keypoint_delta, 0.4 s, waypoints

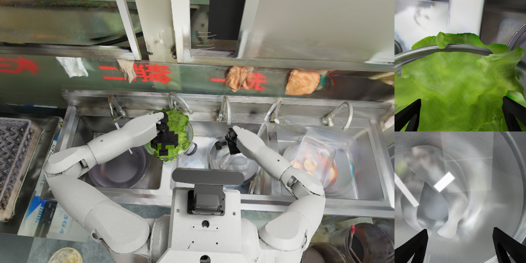R 214 1407 563, 6 100 1, -20 1 98, 72. L -156 1231 496, 2 98 -21, -100 0 -6, 88. Camera 1310, 0 90 43, 100 0 0

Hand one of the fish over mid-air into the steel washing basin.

R513565495535494500490502494 L503424498507500481514495499
